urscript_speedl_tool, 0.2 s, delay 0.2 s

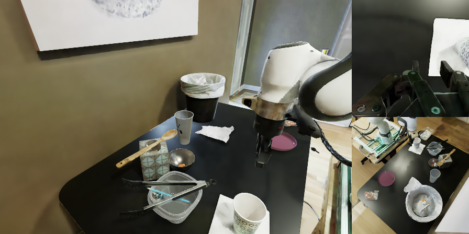R 257 387 418, 0 100 0, -39 0 -92, 36. Camera 567, -1 47 88, 100 3 0

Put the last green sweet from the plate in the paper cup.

speedl(in_tool([0.032, -0.128, 0.040, 0.01, -0.02, -0.22]), a=5)
rq_move(151)
